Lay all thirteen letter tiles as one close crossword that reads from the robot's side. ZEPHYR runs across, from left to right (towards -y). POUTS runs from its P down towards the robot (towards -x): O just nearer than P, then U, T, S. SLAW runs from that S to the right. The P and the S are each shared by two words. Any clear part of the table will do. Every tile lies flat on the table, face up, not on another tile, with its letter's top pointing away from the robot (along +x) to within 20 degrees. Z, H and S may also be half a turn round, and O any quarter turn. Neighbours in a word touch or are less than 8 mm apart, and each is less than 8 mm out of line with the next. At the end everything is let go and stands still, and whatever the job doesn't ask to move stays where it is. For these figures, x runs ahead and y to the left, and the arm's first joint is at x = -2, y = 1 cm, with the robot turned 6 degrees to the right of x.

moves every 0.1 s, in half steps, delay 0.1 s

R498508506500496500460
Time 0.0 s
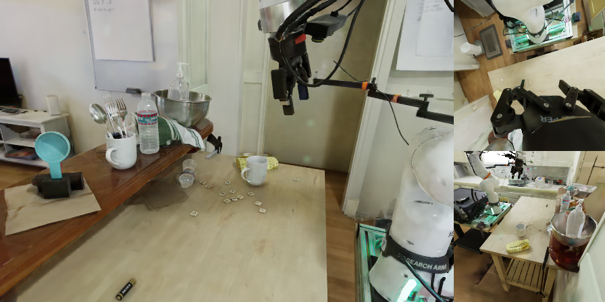C522 R540532401529595508446523419089e632471358

R499514510498490500460
R493536526496476502460
R490554541494464504465
R487584563490446505475
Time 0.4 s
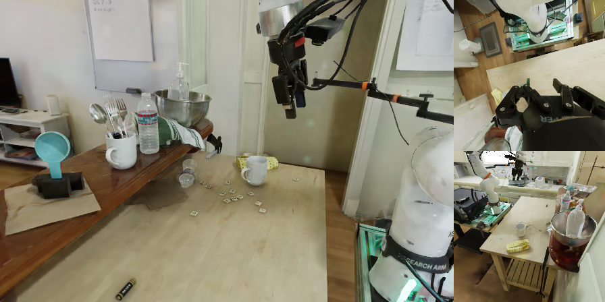C522 R539536403528596508453521414054e632471359

R486606575488432505486
R485630585486418507500
R483644589484408507500
R485652587484404507500
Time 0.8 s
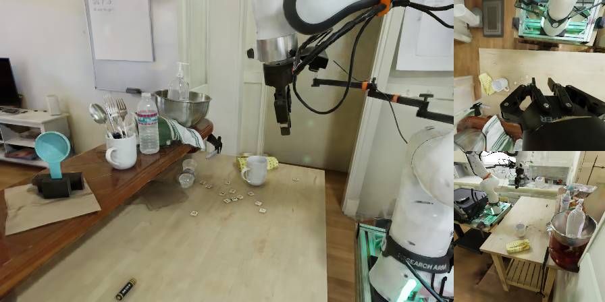C522 R537553415521597511487513402039e632470363

R485656583484402507500
R484658575484400507500
R482660571482400507500
R482664565482400507500
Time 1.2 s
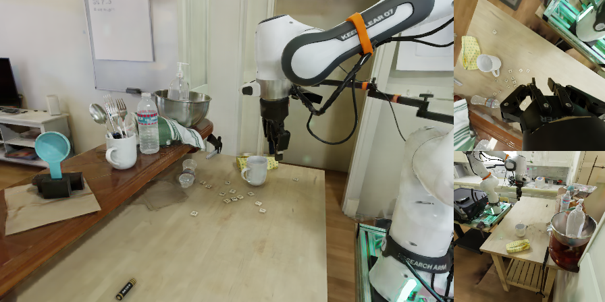C522 R535577427511599510536505407039e626469371

R481666561484400507500
R483662553486406507500
R484658545488410507500
R486636531488424505500
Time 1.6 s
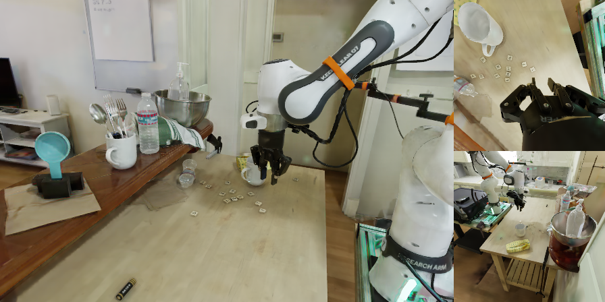C522 R533601435503600504575501434039e613467380

R487616523490436505500
R487582517494454502500
R489558515498466502500
R487530515500480502500
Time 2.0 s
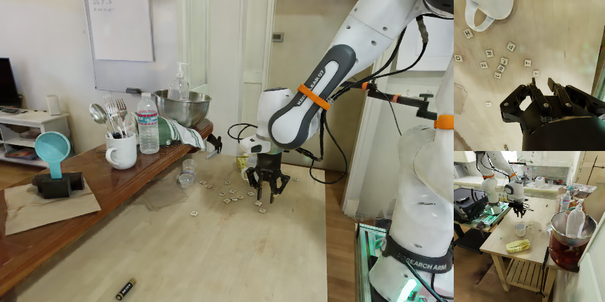C522 R533617436502600500590498457039e598468385

R487510515500488504500
R487500513500494504500
R489496511
R489496511
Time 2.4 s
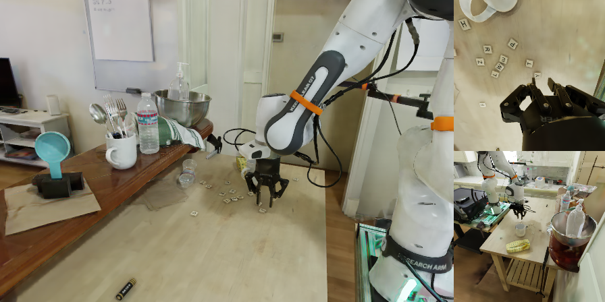C522 R533619437502600500592498461039e594469385

R490496509
R492498508
R494500504
hold
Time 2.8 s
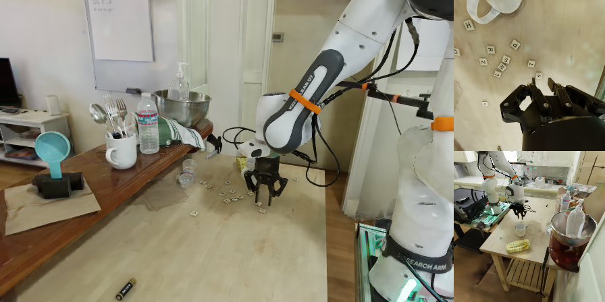C522 R532618438500600500592500462039e594469385

hold
hold
hold
hold
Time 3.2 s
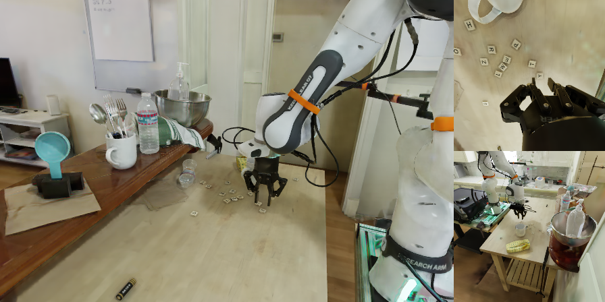C522 R532618438500600500592500462039e593469386

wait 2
R498506504
R498512506
R497520510
R497524512500498498500
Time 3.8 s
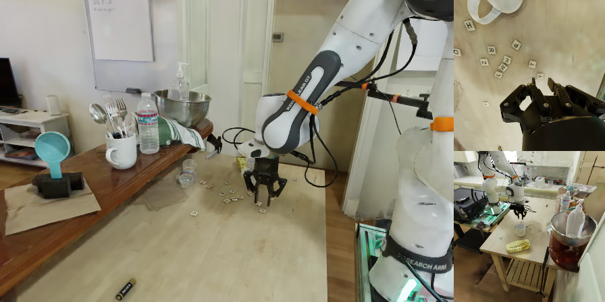C522 R531619438499600499592500461039e592470386

R498526508
R498524504502496498500
R498522500
R498518496
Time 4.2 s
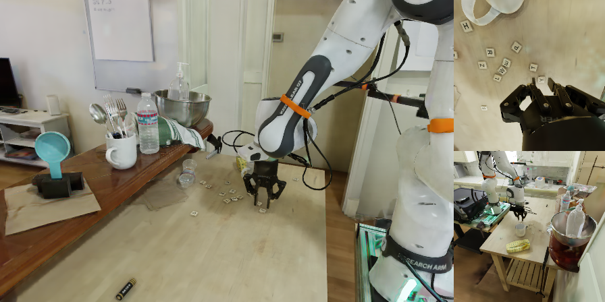C522 R532623440500600500593500462039e587471386

R500512494
R500508494
R498504494
R498502492
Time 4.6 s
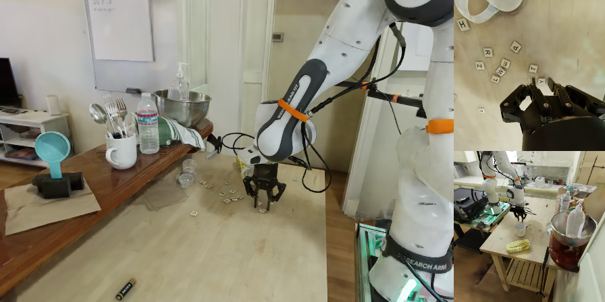C522 R532624440501600500593500463039e585471386

R498502492
R498502492
R500502494
hold
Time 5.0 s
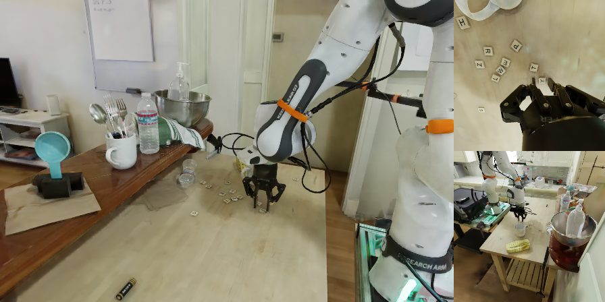C522 R531624439500600500593500463039e585471386

hold
R504500502
R504500502
hold
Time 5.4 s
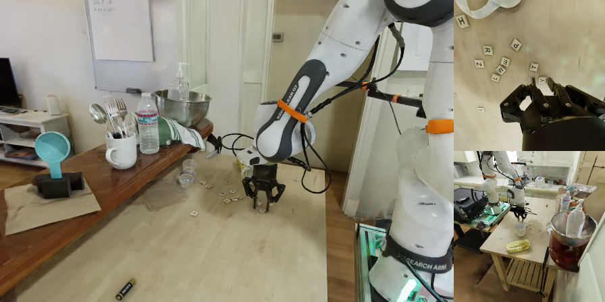C522 R531624439500600500593500463039e585472386

hold
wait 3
R502504500
R502508500
R502510500
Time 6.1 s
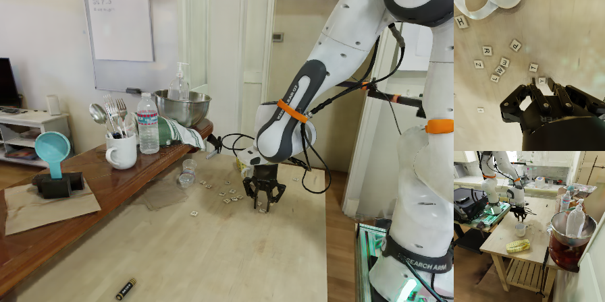C522 R532625439500600500593500463039e585472386

R502512500
R500512502
R500512502
R500510502
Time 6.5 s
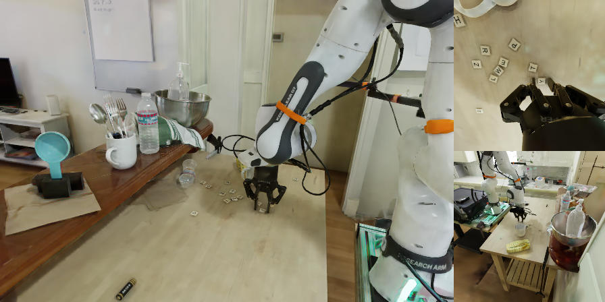C522 R532626439500600500593500463039e584472387

R498510502
R498508504
R500500500
hold
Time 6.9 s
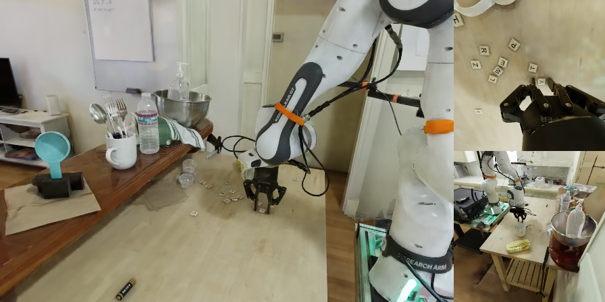C522 R532627439500600500593500463039e583472387

R500498500
hold
R500494500
R500492500
R500492500500500500471
R500492500500500500471
R500500500
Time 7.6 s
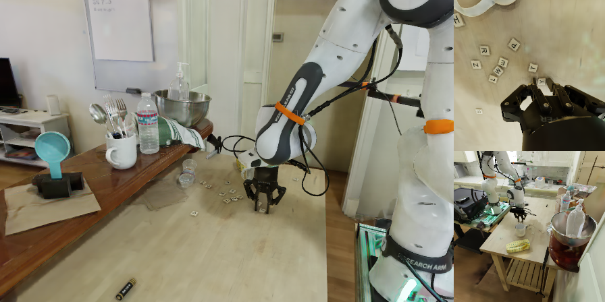C522 R532626439499600500593501463025e584472387

R500500500500500500511
R500500500500500500518
R500500500500500500518
R500500500500500498483
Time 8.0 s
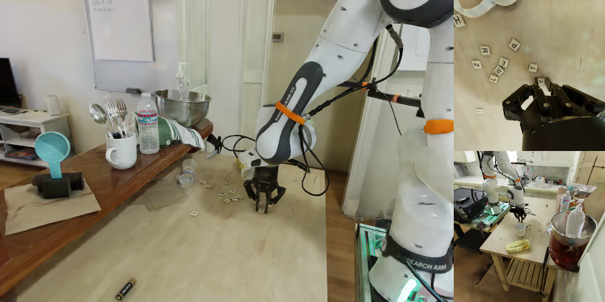C522 R532626439499600500593501463036e584472387

R500498500500500498475
R500498500500500498476
R500498500500500498487
R500498500500500498493
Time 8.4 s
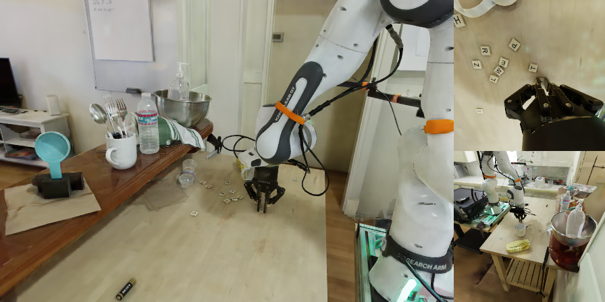C522 R532626439499600500593501463017e584472387

R500498500500500498493
R500492500500500498493
R500484500
R500478500
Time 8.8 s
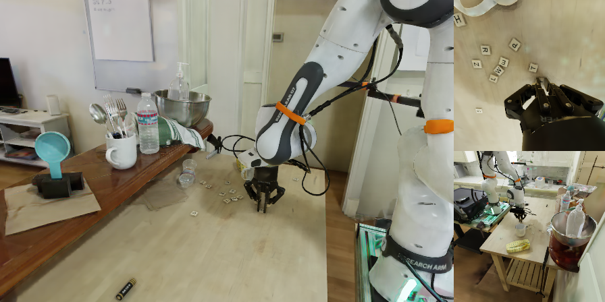C522 R532626439500600500593500464017e584472387

R500474498
R476464495
R454456493
R397458490498500500490
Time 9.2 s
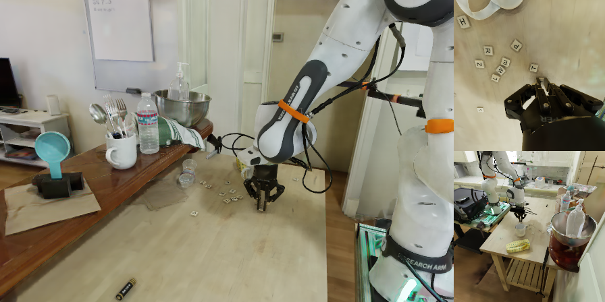C522 R530623439500600501593500464017e585472386

R353466486498498500490
R321482484498496498490
R305502485498496498490
R335528491498496496490
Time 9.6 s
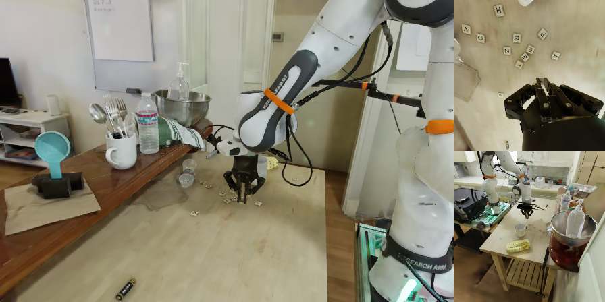C522 R508616437498600501595503468017e580474385

R370546495498498494490
R424550502498500494490
R458544504
R480530503
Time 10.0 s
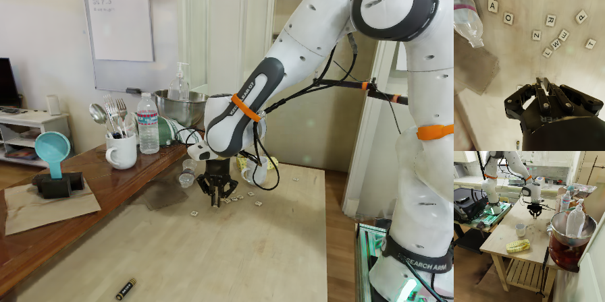C522 R493622436500600502596501471017e568479385

R488518501
R488512499
R488508499
R490508499
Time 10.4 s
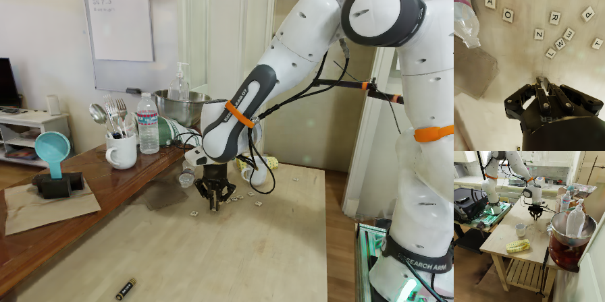C522 R493624436501600501595500470017e564481385

R490510499
R490510499
R488510499
R488508499
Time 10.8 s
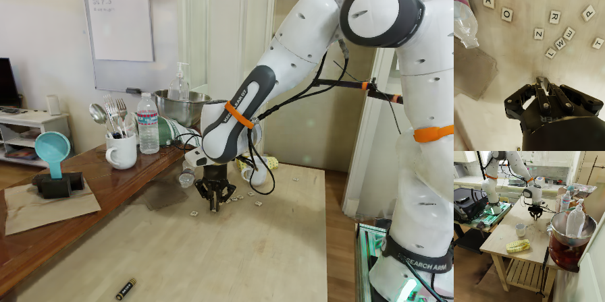C522 R493625436501600501595499470017e564481385

R488506499
R488506499
R488504499
R490504501
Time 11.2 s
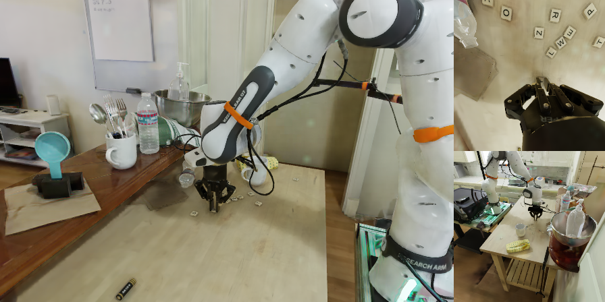C522 R492625436501600500595500469017e564482385

R494504502
R496502502
hold
hold
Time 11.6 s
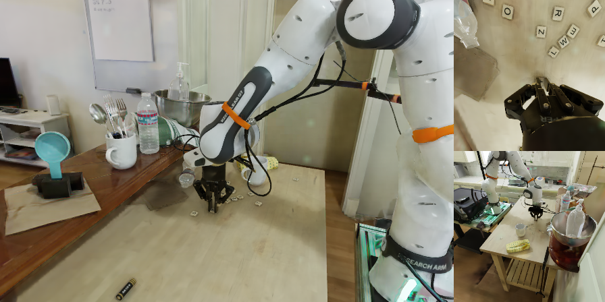C522 R491626436500600500595500469017e563482386

hold
hold
hold
R502500500500498500514
R502500500500500500514
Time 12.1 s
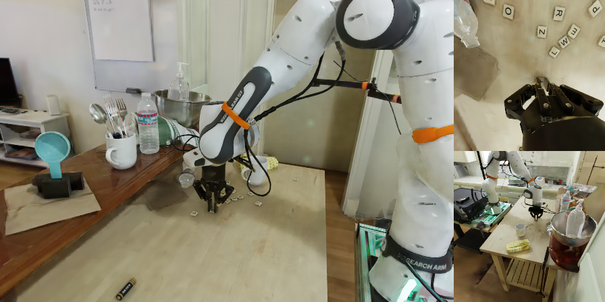C522 R491626436500600500595500469017e563482386

R502492500500500500513
R502486500
R502482500
R502478498
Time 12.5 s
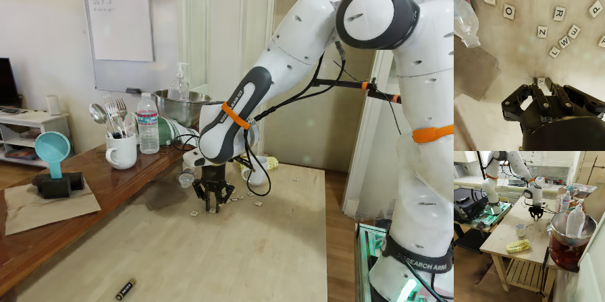C522 R491626436500600500595500470031e563482386

R507470510500508500500
R511462523500516498500
R523462559500542498500
R533464590498564496500
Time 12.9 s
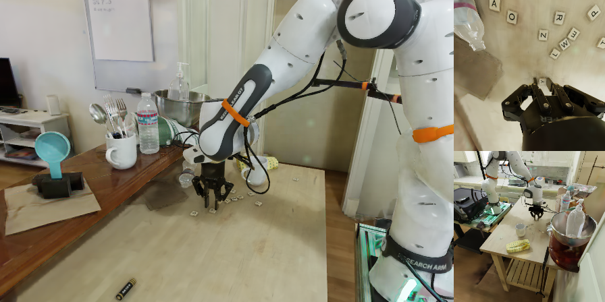C522 R491623440498600501593502464031e564482387

R541470624498588496500
R542478644498606496500
R541488656498616496500
R537500660498620496500
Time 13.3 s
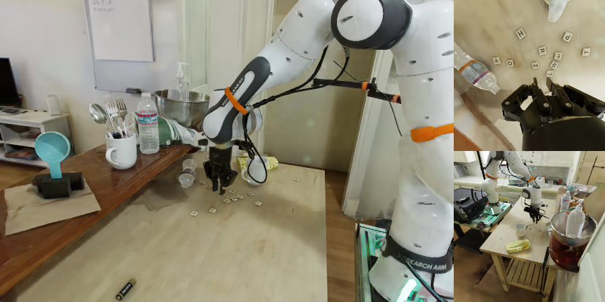C522 R497618460498600500566502425031e564483391

R528510649498620494500
R524518639498620494500
R514524603498610494500
R506528576498602494500
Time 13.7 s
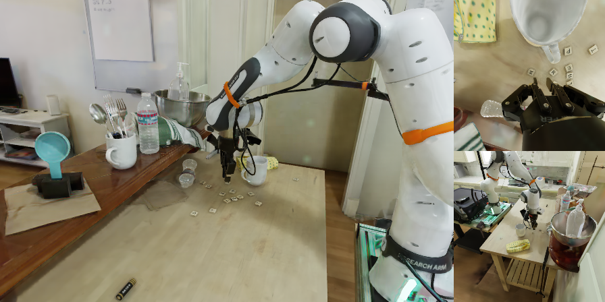C522 R503619482497600500512501401031e560489398

R500528538498578494500
R499524516498558494500
R500518502498536494500
R502512498498522494500
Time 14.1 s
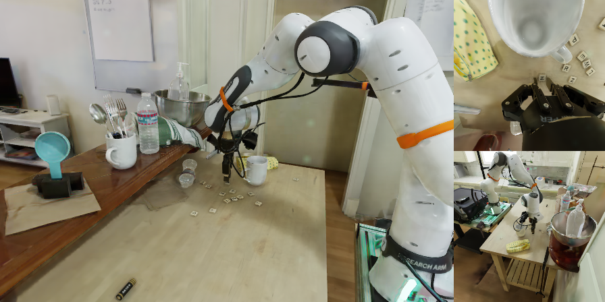C522 R503624487498600500480500402031e555494401

R504506496500512496500
R506502494500508496500
R506500494500508496500
R508500492500506496500
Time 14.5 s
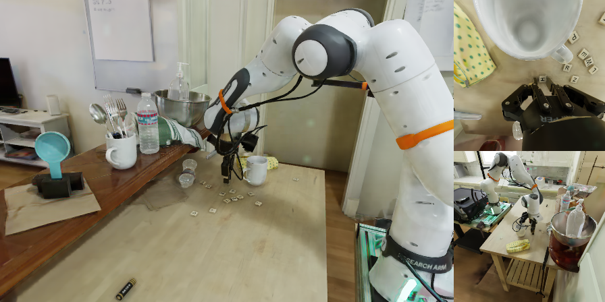C522 R503625487498600500477499403031e555495401

R508500492500506496500
R508500492500506496500
R508500492500506496500
R508500492500506496500
R508500494500506496500
R508498496
R506498498
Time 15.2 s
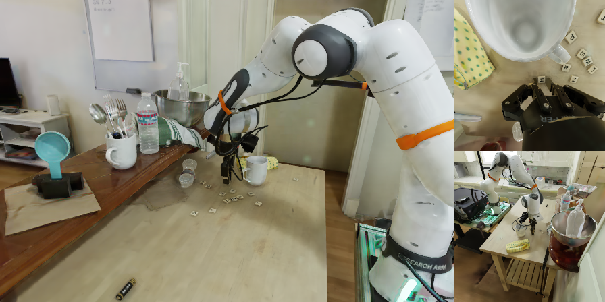C522 R503625486499600500475500403031e554495400

R504498500
hold
hold
hold
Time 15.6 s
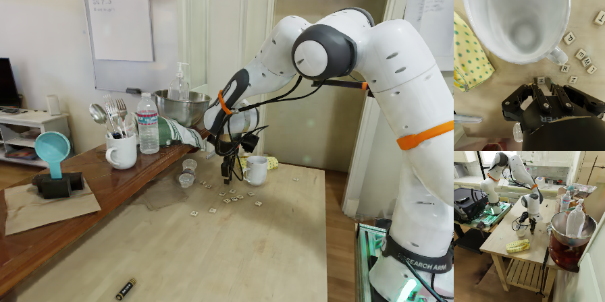C522 R504625485500600499474499403031e554495400

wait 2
R500504502
R502508502
R502510502
R500510502
R500508502
R498506502
R496504502
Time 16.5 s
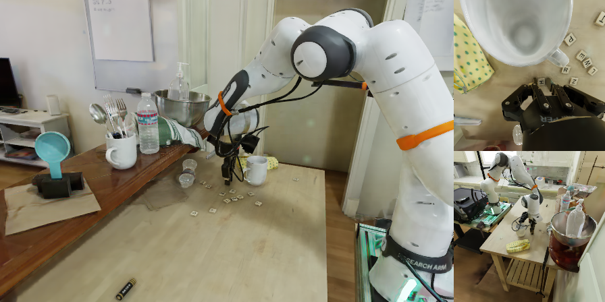C522 R504626485501600499474499403031e554495400

R496504502
R496504502
R496504502
R496502502
hold
R498500504
R500498504
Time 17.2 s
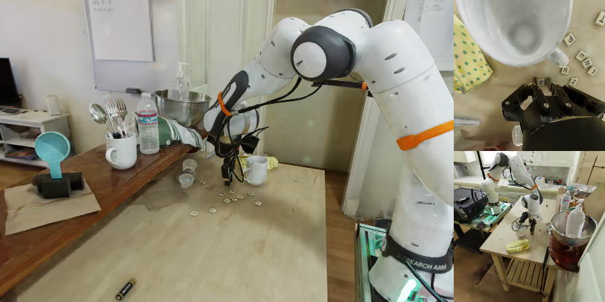C522 R504626485501600499474499403031e554495400

R500498504502500502479
R500498502502498502479
R500498500500498500483
R502500498500498500493
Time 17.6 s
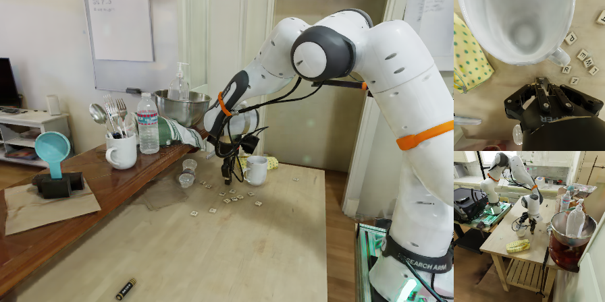C522 R504626485500600500474500403017e554495400

R502498500500500500493
R502498500500500500493
R502498500
R502498500
R502492498
R502486498
R500478498
R500472496
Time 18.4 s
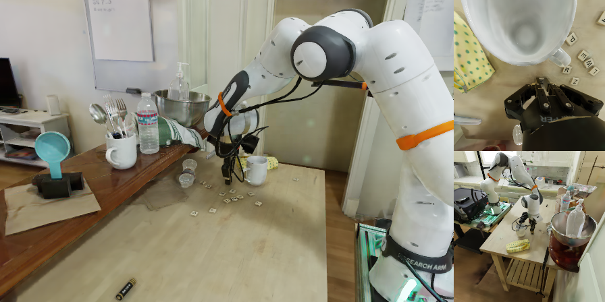C522 R504626486501600500475500403017e554495400

R489464483500510502490
R480460471498520502490
R458462430498546500490
R440466395498566498490
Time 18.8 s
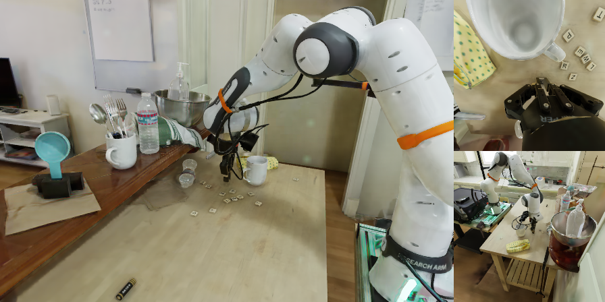C522 R501622485499600501467501406017e554493397

R432474352496592498490
R435480329496606498490
R463484368496582498490
R480486363496590498490
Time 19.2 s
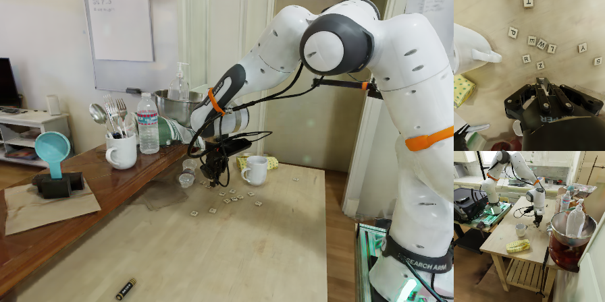C522 R488620463500600501430501429017e554491388

R494488360498602500490
R504488390498582502490
R509492377498590504490
R517496369498604504490
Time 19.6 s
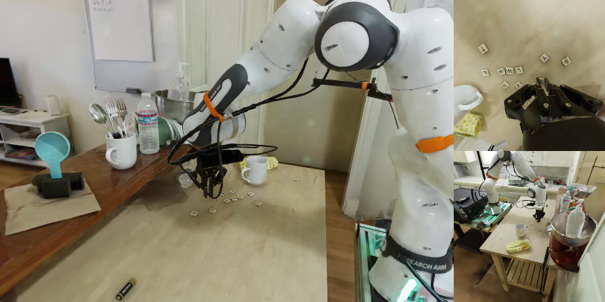C522 R486620446502600501407502464017e555487377

R522504385498610504490
R523510403498604504490
R519512441496582504490
R517512473496562504490
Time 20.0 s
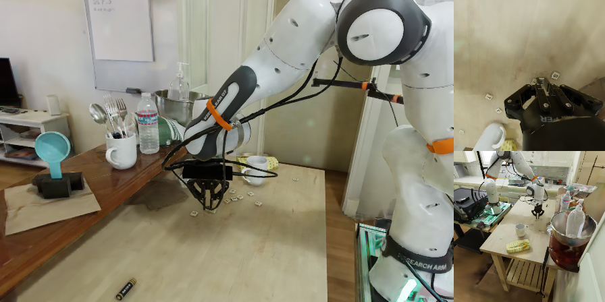C522 R488623431502600501401502513017e558485370

R512508495498540504490
R506504504498524504490
R502504502498514504490
R500506500498510502490
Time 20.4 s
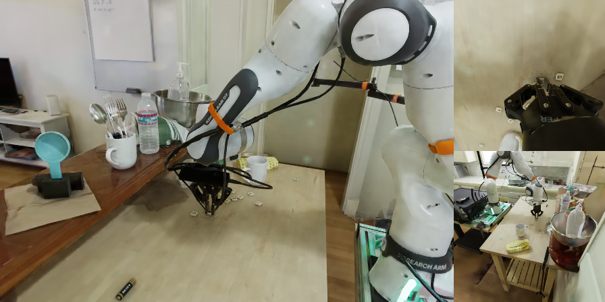C522 R490624430501600501404501527017e558485369

R500506500498508502490
R500508500500508502490
R500508500500508502490
R498508500498506502490
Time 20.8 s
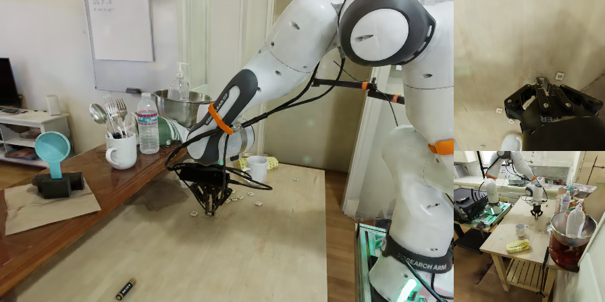C522 R490624431501600501404500528017e558485369

R498508500498506502490
R496506498498506502490
R496504498
R496504498
R496504498
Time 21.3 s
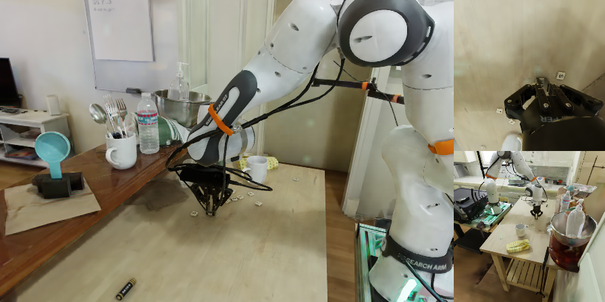C522 R490625431501600500404500529017e557485369

R496504498
R496502500
hold
hold
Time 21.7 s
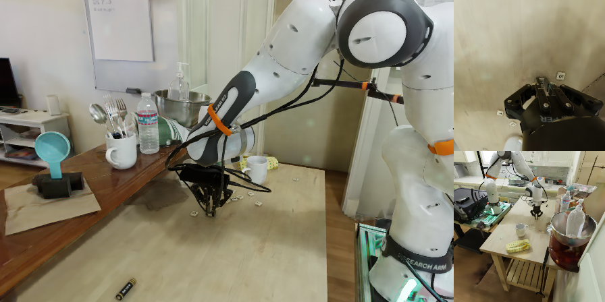C522 R490626431500600500405500531017e557486369

R496498500
hold
hold
hold
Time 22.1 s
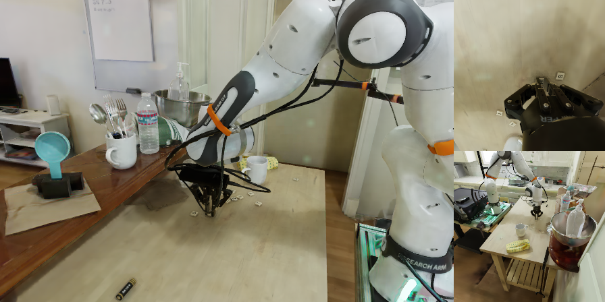C522 R490625430500600500405500531017e557486369

hold
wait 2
R502500502500500500514
R502500502500500500514
R502490500500500500514
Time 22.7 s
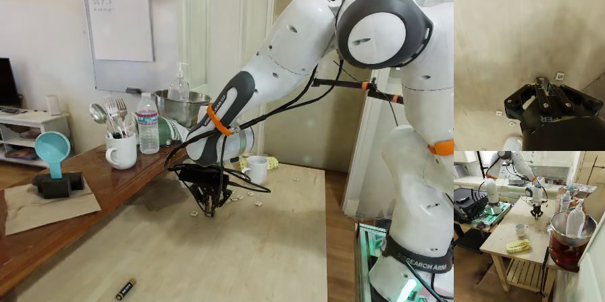C522 R489625431500600500405500530027e557486368

R502482500
R515472511500494500500
R527464521500488498500
R563464553498470498500
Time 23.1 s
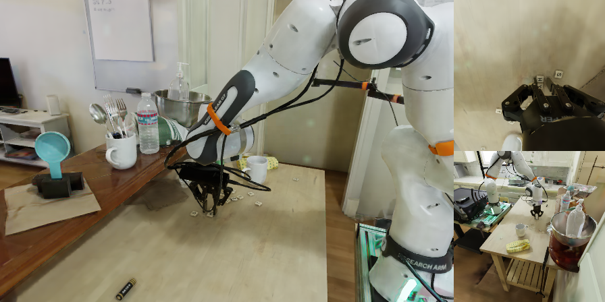C522 R490624433499600502404499529031e558485369

R596464577496454498500
R630472599494440498500
R646476612492430500500
R644482610492426502500
